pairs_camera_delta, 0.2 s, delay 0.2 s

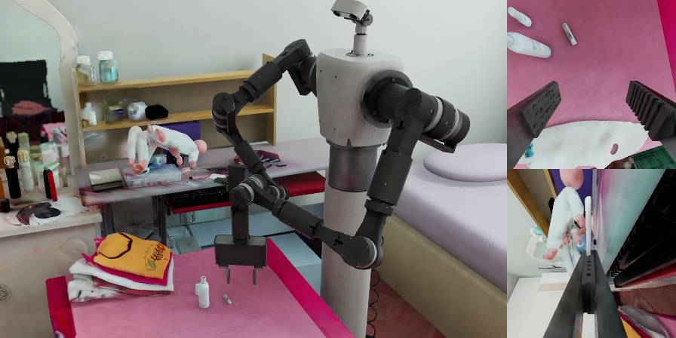R -131 42 2159, -81 -16 57, 3 95 31, 0. L -34 320 1677, 1 87 50, 100 3 -8, 70. Camera 1017, 0 -94 -34

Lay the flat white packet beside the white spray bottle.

R: position x=+2 y=+4 z=-13 rotation rx=+0.1 ry=-3.8 rz=-1.3 | L: position x=+0 y=+0 z=+0
